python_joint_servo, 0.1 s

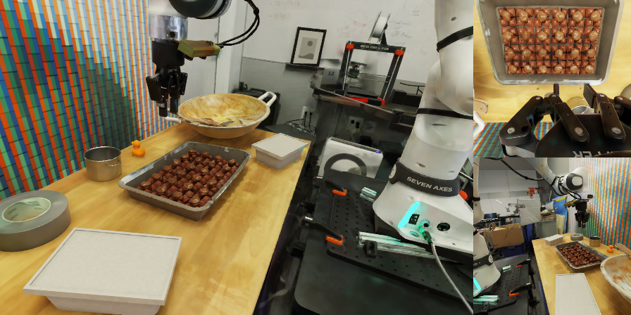R joints 1 20 12 -107 -5 127 11, 616 132 212, 0 0 -100, -7 100 0, 40. Camera 194 665 417, 34 -83 -44, -90 -42 11
arm.servo_j([0.020, 0.352, 0.207, -1.870, -0.083, 2.222, 0.197])
arm.gripper.move(0.040)

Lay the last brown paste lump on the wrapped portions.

arm.servo_j([0.019, 0.344, 0.206, -1.879, -0.085, 2.224, 0.196])
